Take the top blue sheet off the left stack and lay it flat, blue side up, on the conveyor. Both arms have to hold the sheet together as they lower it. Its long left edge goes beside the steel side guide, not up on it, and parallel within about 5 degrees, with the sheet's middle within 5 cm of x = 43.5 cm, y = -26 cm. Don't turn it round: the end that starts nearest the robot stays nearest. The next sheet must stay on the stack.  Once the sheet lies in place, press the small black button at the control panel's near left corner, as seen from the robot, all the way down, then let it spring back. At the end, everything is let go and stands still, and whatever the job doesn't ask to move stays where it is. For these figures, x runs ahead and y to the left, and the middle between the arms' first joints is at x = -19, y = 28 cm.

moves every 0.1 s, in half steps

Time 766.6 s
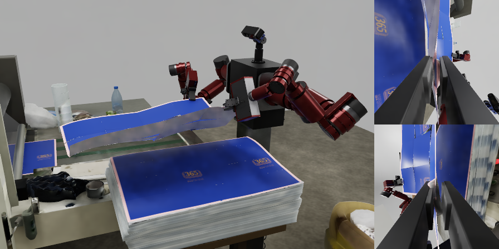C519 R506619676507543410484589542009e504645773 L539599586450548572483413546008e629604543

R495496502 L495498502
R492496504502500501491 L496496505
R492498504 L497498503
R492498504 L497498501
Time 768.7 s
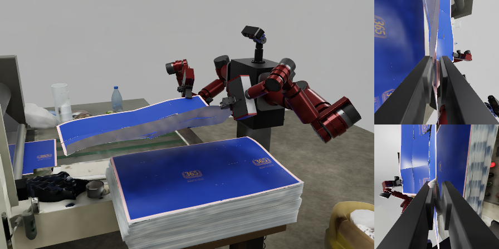C519 R502617678507545411484588544009e505644770 L536598587450549571482413547008e622607543

R495506524502500501491 L484504513
R495506526 L481506516
R495506526 L481506516
R494508528 L481506516
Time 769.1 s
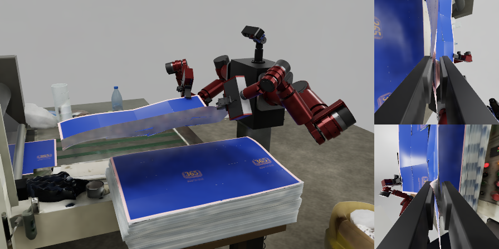C519 R501618683506546411484588544009e504645772 L533599590450549571482413547008e619609543

R495506524 L482504513
R495506524e506510502 L484504513
R493506525e506510502 L485506518
R495506524 L485508518
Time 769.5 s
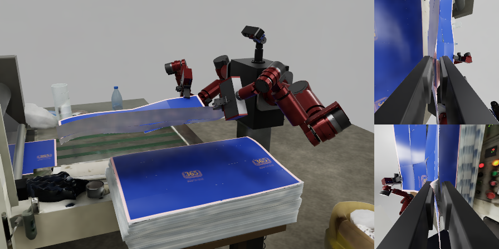C519 R499619688506546411484588544009e505648774 L529601593450549571482413547008e615611544

R493508525 L485506518
R493508525 L485506518e476518506
R494506523 L487506517e479518505
R492506523 L487508519
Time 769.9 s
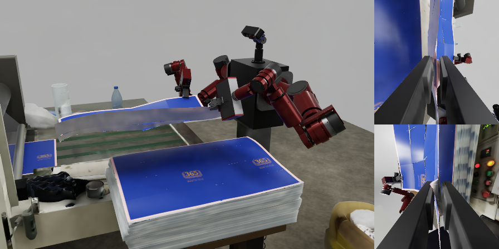C519 R497620694506546411484588544009e504650777 L526602597450549571483413547008e610614545

R489506524 L487508519
R489508524 L488508521
R489508524 L488508521
R488508526 L488508521
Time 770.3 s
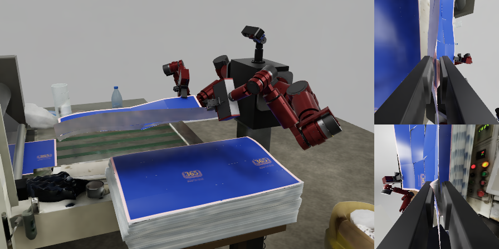C519 R495622699506546411484588544009e504652781 L523604602450549571482413547008e608615546

R490506522 L489506517
R490506520 L489506517
R489508524 L488508521
R488508526 L487508523
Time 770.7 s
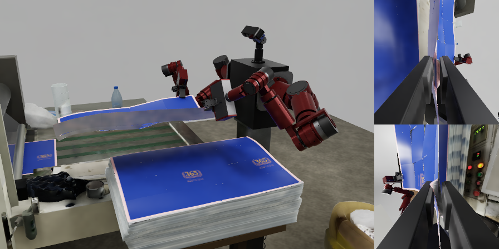C519 R493623704506546411484588544009e503653784 L521606606450549571482413547008e605617547

R487508523 L487508523
R487508523 L488508521
R490506522 L489508519
R490506522 L489508519
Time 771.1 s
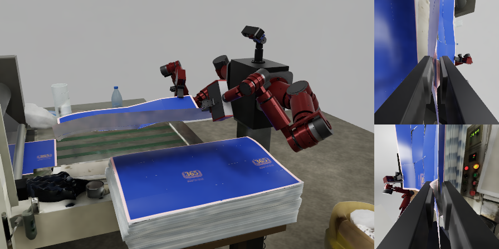C519 R490624708506546411484588544009e503654787 L518608610450549571482413547008e602618549

R487508523 L490508522
R487508525 L489508524
R487508523 L487508523
R487508523500502500491 L487508523
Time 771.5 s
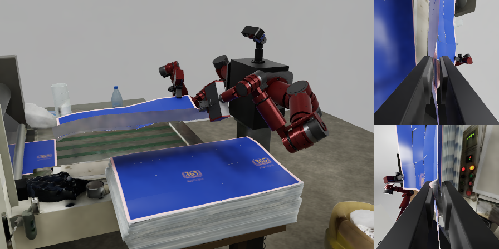C519 R488626713506546411483588544009e502655790 L516610615450549571482413547008e599620550

R488508521 L490508522
R488508521 L490508522
R487508523 L489510524
R489508524 L489510524
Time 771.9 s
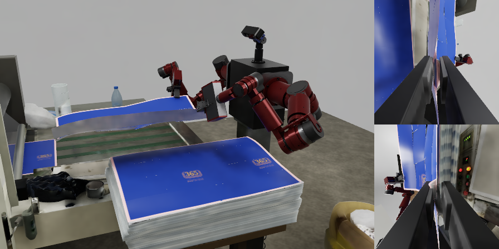C519 R485627719506546411484588544009e502657794 L513612620450549571483413547008e595622552

R489508524498500499491 L489510524
R487508523 L491508524
R488508521e496502528 L492508523
R489508524e495502530 L490508522
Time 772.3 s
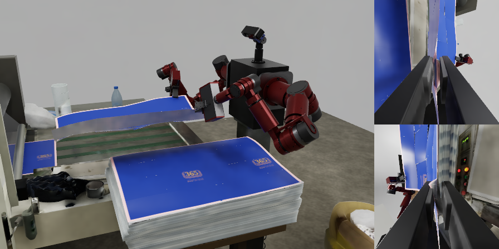C519 R483628722506544411484589543009e502658798 L511614625450549571483413547008e593624554

R488512526 L489508524
R489510524 L491510524
R489510524 L491510524
R489508524 L491510524
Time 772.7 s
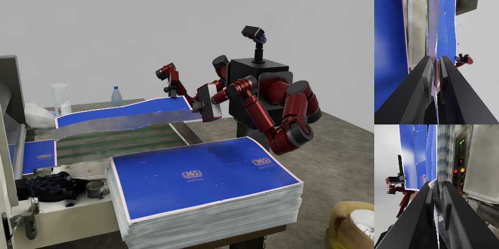C519 R480631728506545411484589543009e502659803 L509616630450549571483413547008e589626557

R490508522 L492508523
R490508522 L492508523
R491510524 L491510524
R491510524 L493510525
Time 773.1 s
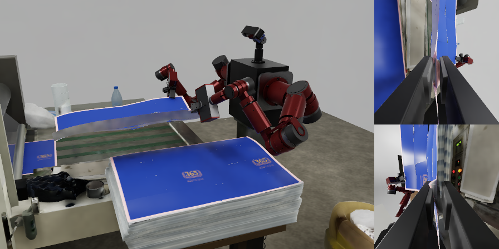C519 R478632733506545411484589543009e503660806 L507618635450549571483413547008e586627560

R491510524 L493510525
R491510524e500502530 L491510524
R492508523e500500528 L492508521
R491510524 L494508521
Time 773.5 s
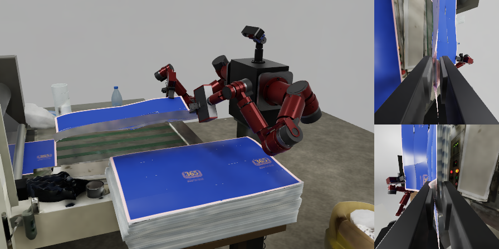C519 R476634738506545411484589543009e503660811 L505620640450549571483414547008e584629562

R494510523 L493510525
R493510525 L492510527
R493510525 L493508525
R491510524 L493508525
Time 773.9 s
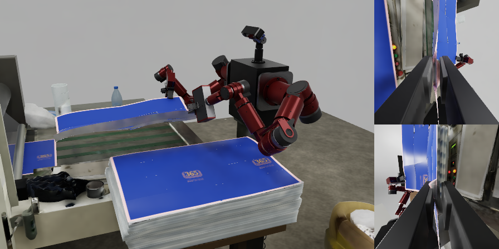C519 R475636743506545411484589543009e504661814 L504622645450549571483414547008e581630565

R492508521 L492508523
R494508521 L494510523
R493510525 L494510523498500499492
R493512525 L493510525
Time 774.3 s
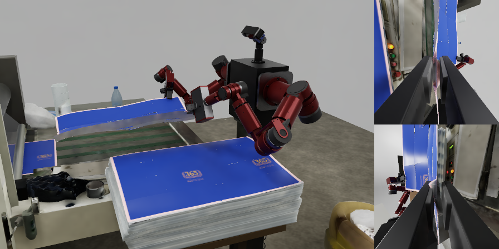C519 R473638748506545411484589543009e505661818 L502624651450550571483414548008e578632569

R493512525503500499491e503498527 L493508525
R493510525e503496527 L493510525
R494510523 L494510523
R494510521 L494508523
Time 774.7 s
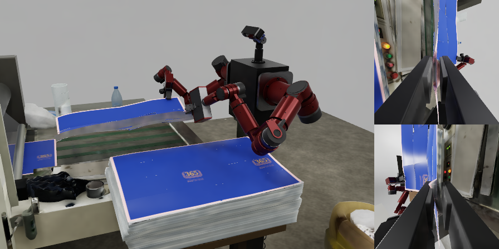C519 R471639753506546411484588544009e505661822 L500626655450550571483414548008e576633572

R494510523 L493510525498500499492
R493510525 L493510525
R493512525 L495508526
R493512525502500501491 L495510526
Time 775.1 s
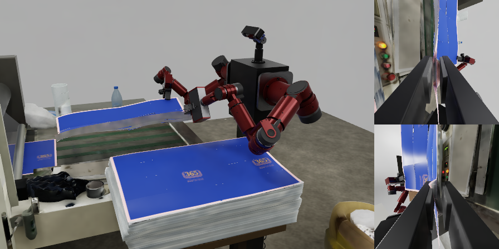C519 R470642759506546411484588545009e507662825 L499628661450550570483415549008e573634577

R494510521 L494510523499500497492
R494510521 L494510523
R494510523 L494508523
R495510524 L493510525
